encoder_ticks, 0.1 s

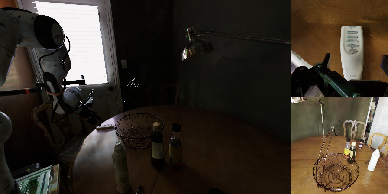R joints 45 29 18 -122 -81 131 -36, 369 462 60, 65 -13 -75, -27 -96 -7, 84. Camera 233 -406 466, 51 82 -27, 84 -54 -5
2561,2379,2252,664,1129,3543,1633,84

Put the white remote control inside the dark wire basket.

2565,2390,2254,677,1132,3529,1630,84
